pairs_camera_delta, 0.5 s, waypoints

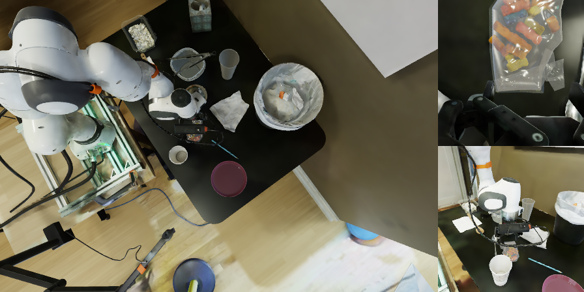R -136 -136 1078, 0 10 99, -100 -1 0, 88. Camera 1104, 2 -12 -99

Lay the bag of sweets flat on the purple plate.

position x=+7 y=+1 z=+39 rotation rx=-0.3 ry=-1.6 rz=+1.7 grip=-1
